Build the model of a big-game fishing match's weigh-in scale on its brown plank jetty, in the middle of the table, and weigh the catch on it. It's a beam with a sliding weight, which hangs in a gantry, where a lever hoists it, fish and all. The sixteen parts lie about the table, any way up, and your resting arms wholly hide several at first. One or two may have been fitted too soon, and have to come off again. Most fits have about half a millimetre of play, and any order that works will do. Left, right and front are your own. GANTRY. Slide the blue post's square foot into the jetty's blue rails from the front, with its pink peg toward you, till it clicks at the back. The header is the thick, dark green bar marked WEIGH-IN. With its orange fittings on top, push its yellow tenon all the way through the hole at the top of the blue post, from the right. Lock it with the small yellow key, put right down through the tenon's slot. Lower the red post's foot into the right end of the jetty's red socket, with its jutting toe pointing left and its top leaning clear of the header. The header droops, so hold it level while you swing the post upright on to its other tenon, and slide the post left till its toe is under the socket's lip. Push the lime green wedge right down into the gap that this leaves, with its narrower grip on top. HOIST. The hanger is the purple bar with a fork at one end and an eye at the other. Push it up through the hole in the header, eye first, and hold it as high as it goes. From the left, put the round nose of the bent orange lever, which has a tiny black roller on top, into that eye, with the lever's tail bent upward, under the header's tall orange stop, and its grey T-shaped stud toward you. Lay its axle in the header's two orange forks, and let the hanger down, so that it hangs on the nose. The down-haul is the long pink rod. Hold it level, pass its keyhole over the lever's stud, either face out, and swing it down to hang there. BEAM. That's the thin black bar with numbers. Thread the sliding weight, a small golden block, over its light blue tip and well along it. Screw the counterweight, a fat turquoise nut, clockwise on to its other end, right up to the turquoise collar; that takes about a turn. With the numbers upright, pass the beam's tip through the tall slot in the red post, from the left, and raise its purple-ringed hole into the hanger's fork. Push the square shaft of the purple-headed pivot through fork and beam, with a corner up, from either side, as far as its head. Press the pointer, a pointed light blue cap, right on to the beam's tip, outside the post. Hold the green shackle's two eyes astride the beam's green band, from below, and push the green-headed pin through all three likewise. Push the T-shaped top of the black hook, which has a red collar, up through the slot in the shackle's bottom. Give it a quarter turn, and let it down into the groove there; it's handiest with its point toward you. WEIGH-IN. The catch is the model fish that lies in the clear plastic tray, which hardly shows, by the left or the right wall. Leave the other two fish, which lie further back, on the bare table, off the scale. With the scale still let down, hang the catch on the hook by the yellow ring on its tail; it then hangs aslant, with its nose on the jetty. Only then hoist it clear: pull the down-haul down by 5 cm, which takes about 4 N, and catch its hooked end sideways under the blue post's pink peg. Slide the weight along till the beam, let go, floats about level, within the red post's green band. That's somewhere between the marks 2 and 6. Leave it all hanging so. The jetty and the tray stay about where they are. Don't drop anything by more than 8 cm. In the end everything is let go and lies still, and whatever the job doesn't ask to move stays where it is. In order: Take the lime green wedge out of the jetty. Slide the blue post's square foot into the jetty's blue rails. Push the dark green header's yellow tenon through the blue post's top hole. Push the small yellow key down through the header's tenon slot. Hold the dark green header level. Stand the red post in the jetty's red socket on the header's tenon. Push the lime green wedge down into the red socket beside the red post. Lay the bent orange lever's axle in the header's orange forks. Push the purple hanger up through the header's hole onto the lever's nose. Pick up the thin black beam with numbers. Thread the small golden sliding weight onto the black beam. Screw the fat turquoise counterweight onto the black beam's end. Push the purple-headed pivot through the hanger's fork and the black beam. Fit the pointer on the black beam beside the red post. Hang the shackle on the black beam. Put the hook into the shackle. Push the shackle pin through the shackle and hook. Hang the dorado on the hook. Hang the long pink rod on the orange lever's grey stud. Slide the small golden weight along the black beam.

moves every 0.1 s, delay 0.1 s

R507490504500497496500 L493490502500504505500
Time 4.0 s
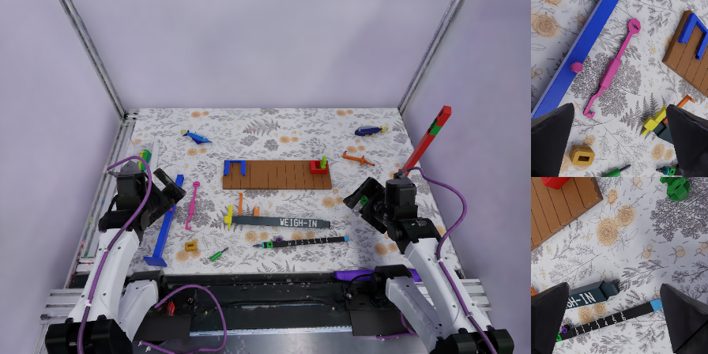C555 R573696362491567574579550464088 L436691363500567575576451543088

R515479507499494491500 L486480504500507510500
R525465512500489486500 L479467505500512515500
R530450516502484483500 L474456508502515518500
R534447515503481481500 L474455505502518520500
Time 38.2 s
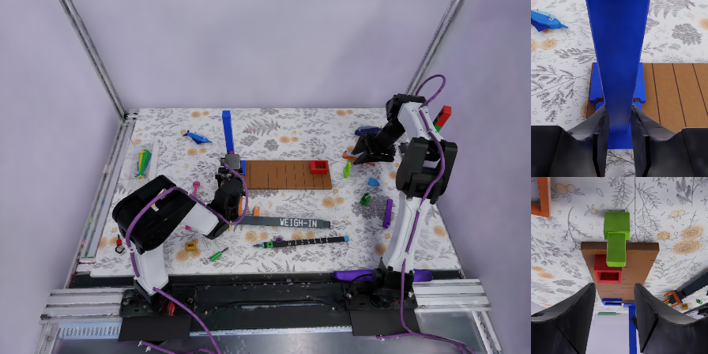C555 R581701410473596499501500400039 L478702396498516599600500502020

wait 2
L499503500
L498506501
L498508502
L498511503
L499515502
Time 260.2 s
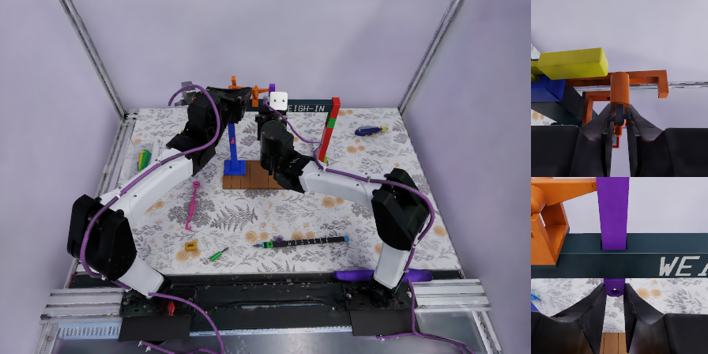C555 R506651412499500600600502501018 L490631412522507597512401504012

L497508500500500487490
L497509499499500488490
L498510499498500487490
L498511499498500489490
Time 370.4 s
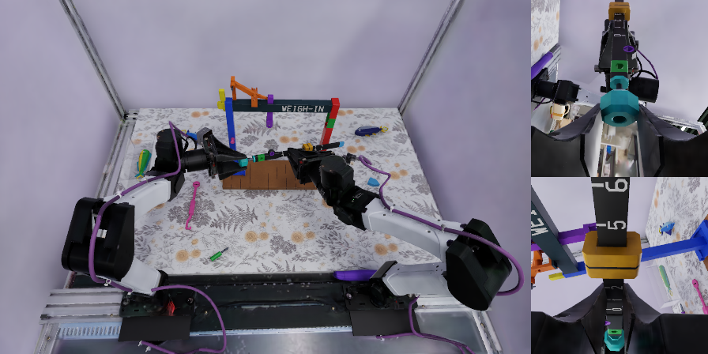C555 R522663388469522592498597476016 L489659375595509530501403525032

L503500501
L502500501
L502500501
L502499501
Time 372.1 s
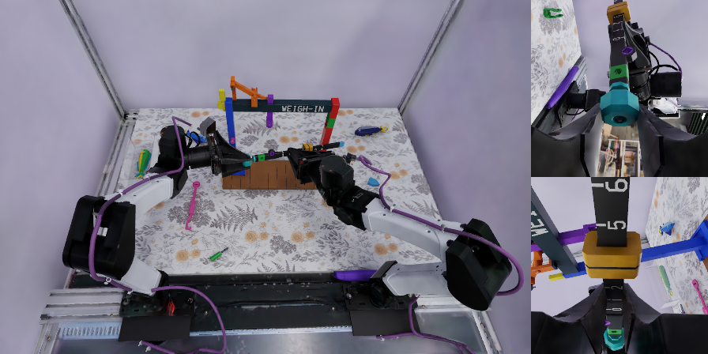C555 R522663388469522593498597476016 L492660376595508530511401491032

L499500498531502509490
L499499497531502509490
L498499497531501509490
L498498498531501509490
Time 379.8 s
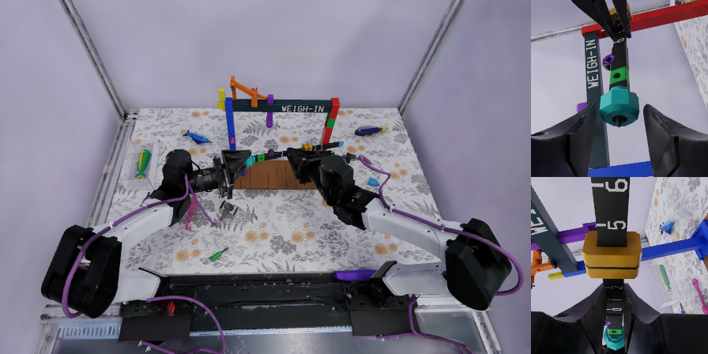C555 R521663388468522592498597476016 L492660377596507528488598516046

L500500499478499494500
L500498500475498493500
L500496501473498493500
L501495502472498492500
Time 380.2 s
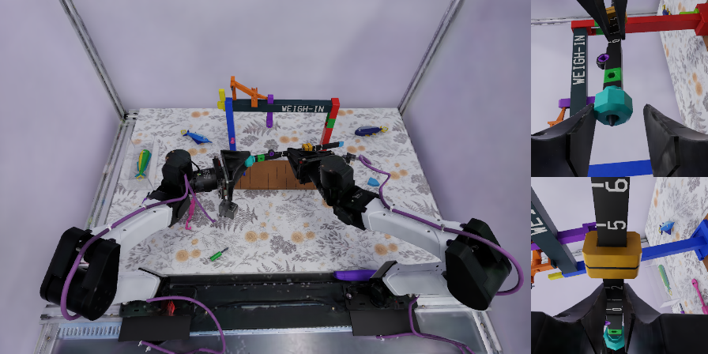C555 R521663388468522592498597476016 L492662377596508528494600494046

L501493502472498492500
L501493502472498492500
L500493501472498492500
L500493501472498491500
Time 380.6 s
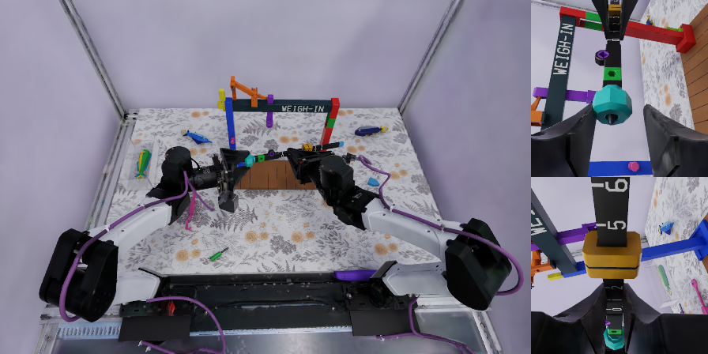C555 R522663388469522592498597476016 L492662377596508528502595468046

L501492501472498491500
L501492501471498491500
L501492501471498492500
L500492501471498492500
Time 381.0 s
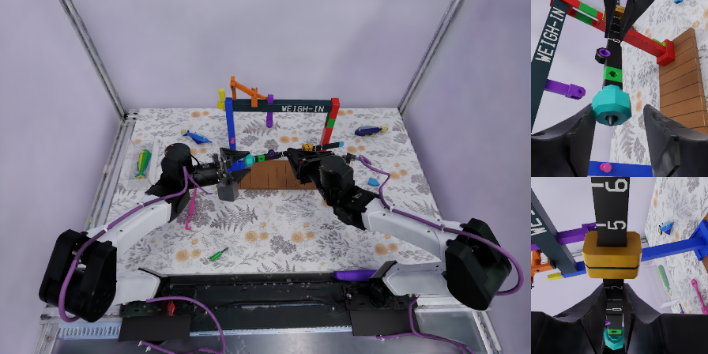C555 R522663388469522592498597476016 L492662376596507528510582444046

L500493502472498492500
L499494502472498491500
L499494503472498491500
L499495504471498491500
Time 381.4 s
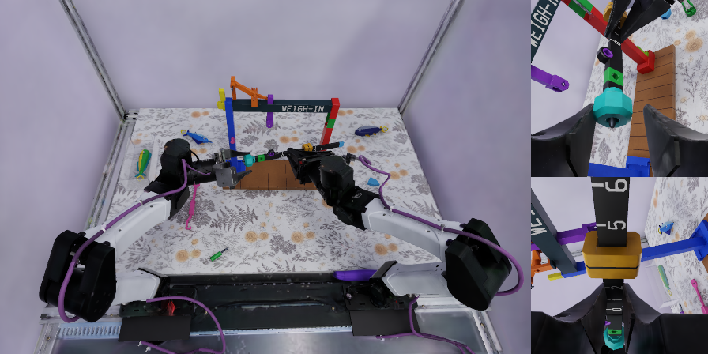C555 R522663388469522592498597476016 L492661376595507529518563425046

L500494504471499491500
L500495504471499492500
L499496503471499492500
L499496503471499492500
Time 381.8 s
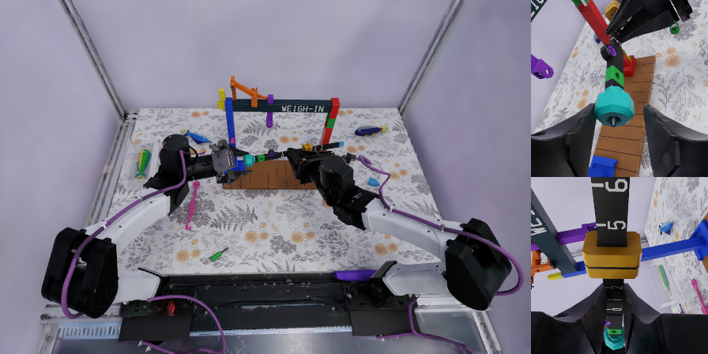C555 R522663388469522592498597476016 L492661376595507529525539411046

L499496503471499492500
L500496503471499492500
L500495503472499491500
L500495503472499491500
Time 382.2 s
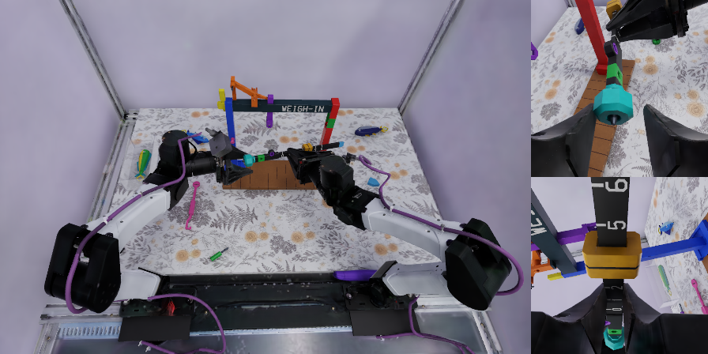C555 R522663388469522592498597476016 L492661375595507530529510405046

L500495504472499491500
L500492505473498491500
L500490505474498491500
L499490504475499491500
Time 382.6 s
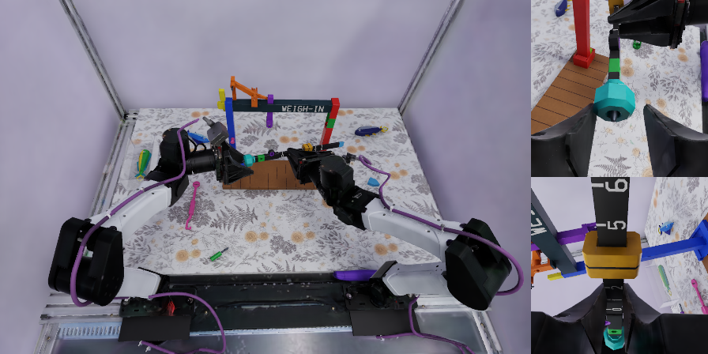C555 R522663388469522592498597476016 L493662375595508530531480407046

L499490505475499491500
L499491505475499491500
L500490505475499491500
L500489505476499491500
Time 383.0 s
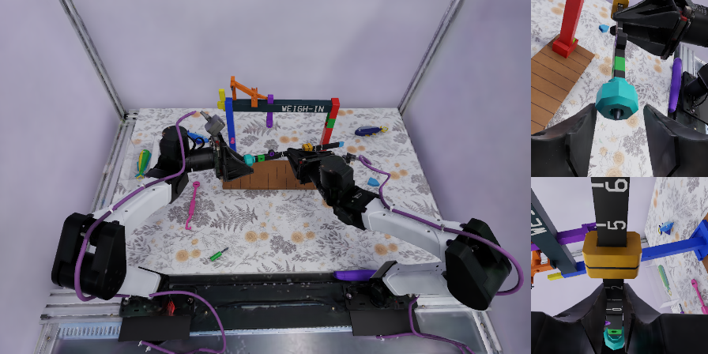C555 R522663388469522592498597476016 L492663375595509530531452418046

L500488506476499491500
L499488506476498490500
L499488506477498490500
L499489506477498490500
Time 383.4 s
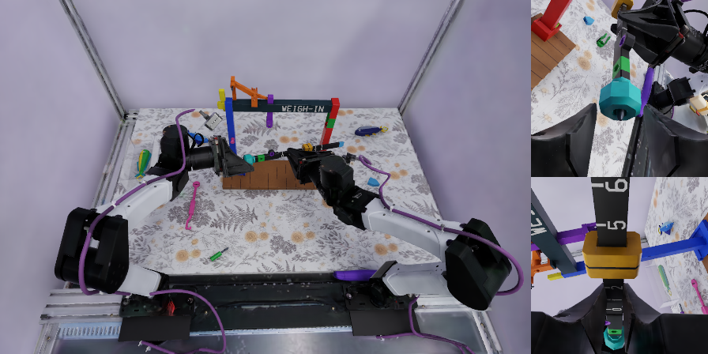C555 R522663388469522592498597476016 L493662375595510531528429435046

L499490505477499491500
L499492505476499491500
L499492505476499491500
L499492505476499491500
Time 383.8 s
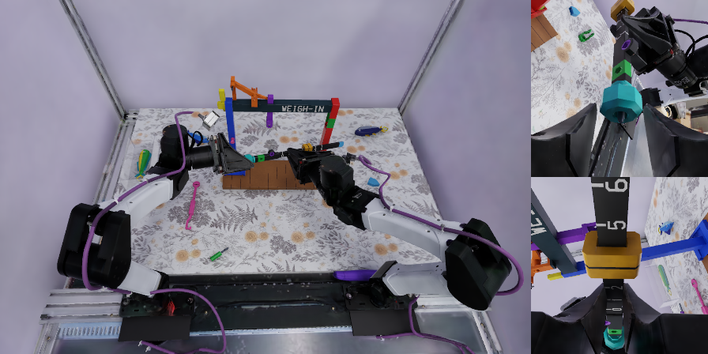C555 R521663388469522592498597476016 L493662375595510531523412457046

L498492505476499491500
L498493505476498491500
L498494505484499493500
L498496504492500495500
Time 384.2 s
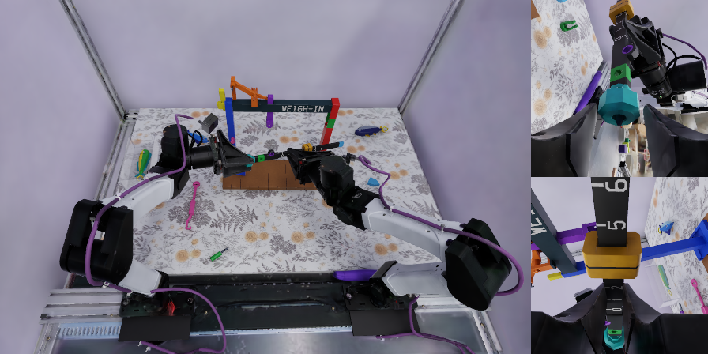C555 R521663388469522592498597476016 L493660375595510531516403481046

L498498504498500497500
L497499503
L497500503
L497501503
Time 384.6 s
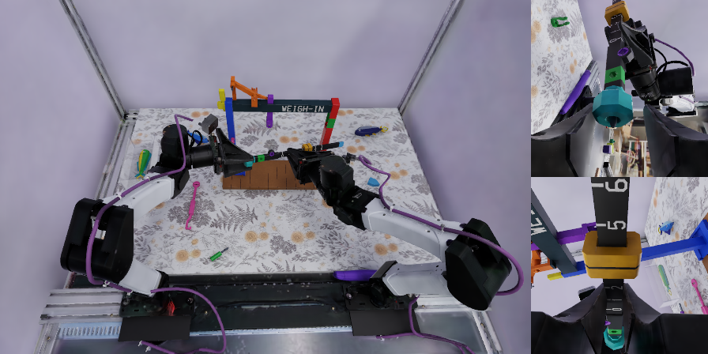C555 R521663388469522592498597476016 L493659375595509531514402485046

L498502503
L499503501
L499502500
hold
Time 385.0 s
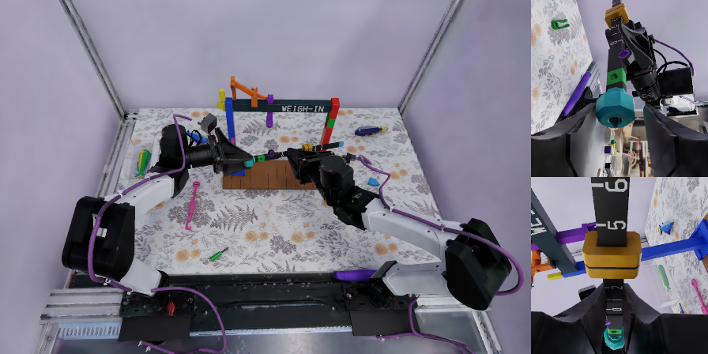C555 R521663388469522592498597476016 L493660376595508531513402484046

hold
L500500500501500501460
L500500500500500501460
L500500500500500500467
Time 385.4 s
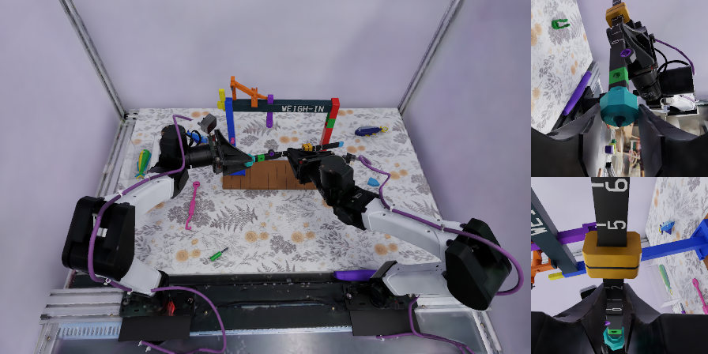C555 R521663388468522592498597476016 L492660376595508531513402483034

L501499500500500500467
L501499500500500500467
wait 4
L501499500508501502490
L501499500515501505490
L502499500522502507490
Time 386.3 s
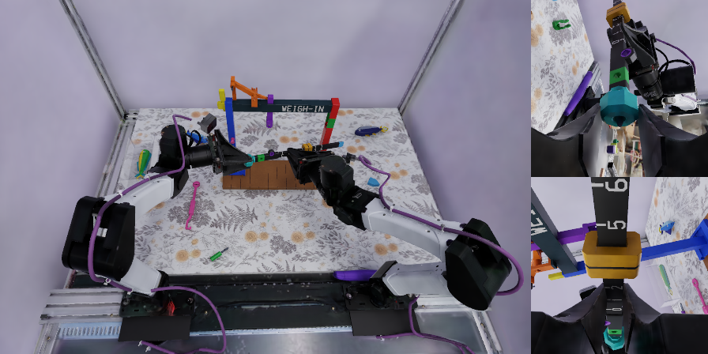C555 R521663388468522592499597476016 L492660376595508530515403479034

L502497500527502508490
R500497501 L502494501530502508490
R499495501 L501492501532502508490
R499495501501500503490 L501491501532501508490
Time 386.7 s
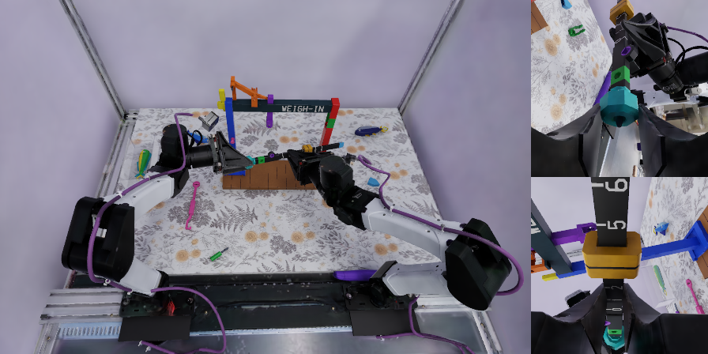C555 R522664388469524592500597475016 L492662376595509529521412458034

R499495500 L501491501532501508490
R500495501 L501491502532501508490
R500495501 L501491503532500508490
R500495501 L501491503532500508490
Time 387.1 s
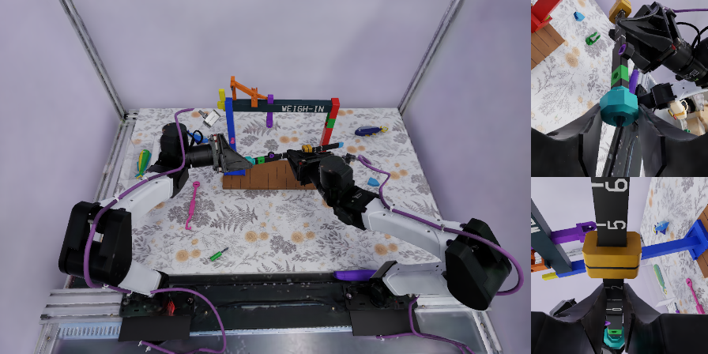C555 R521664388468524592500597475016 L492662376595509529526428435034

R499495500 L501492503532500508490
R499495500 L501492503532501508490
R499496500 L501493502531501508490
R500497501 L501494502531501508490
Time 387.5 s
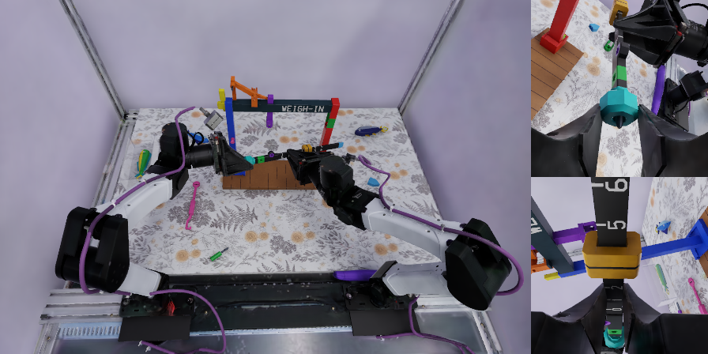C555 R521664388468524592499597475016 L493661376595508529529452417034

R500497501 L501494502531500508490
R500497501 L501495502530500508490
L501497502530500508490
L500499501529501508490
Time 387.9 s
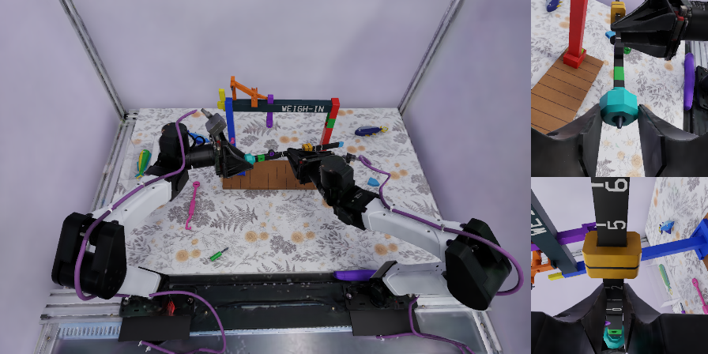C555 R522663388468522592497597476016 L493660377595507529530480407034

L500501500529501508490
R500502499 L500502499529501508490
R500503499 L500503499529500508490
R500503499 L500503499529500509490
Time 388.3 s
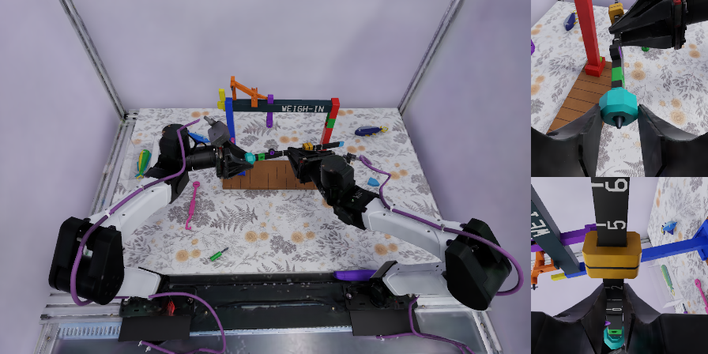C555 R522662388469522592497597476016 L493660377596507529528508404034

R500503499 L500503499529501509490
R500502499 L499502499529501509490
R500502499 L499502499528501508490
R500502499 L499502499529501508490
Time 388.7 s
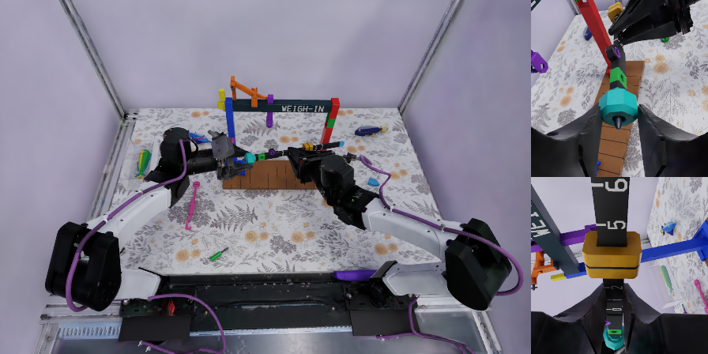C555 R522663388469522593497597476016 L493660377595507529525536410034

R500502499 L500500500500500500490
R500502499 L500500500500500500490
R500502499 L500500500497500499490
L502500499
